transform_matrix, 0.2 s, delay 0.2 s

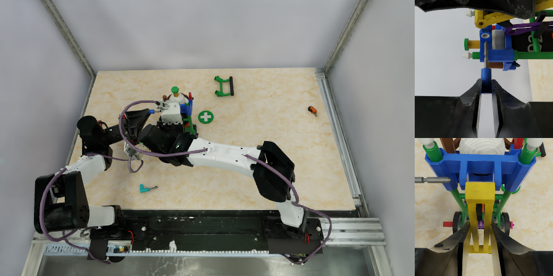R 313 96 194, 93 1 -38, 1 -100 0, 24. L 342 193 234, 38 -92 0, 0 0 -100, 14. Camera -158 -46 946, 49 4 -87, 1 -100 -4
right matrix: 0.377 0.013 0.926 0.313 0.008 -1.000 0.010 0.096 0.926 0.004 -0.377 0.194; gripper: 0.024
left matrix: -0.924 0.002 0.383 0.342 -0.383 0.001 -0.924 0.193 -0.002 -1.000 0.000 0.234; gripper: 0.014

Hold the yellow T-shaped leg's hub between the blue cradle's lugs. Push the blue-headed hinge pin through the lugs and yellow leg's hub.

right matrix: 0.372 0.004 0.928 0.316 -0.007 -1.000 0.007 0.096 0.928 -0.010 -0.372 0.196; gripper: 0.011
left matrix: -0.924 0.001 0.383 0.342 -0.383 0.001 -0.924 0.193 -0.002 -1.000 0.000 0.233; gripper: 0.000
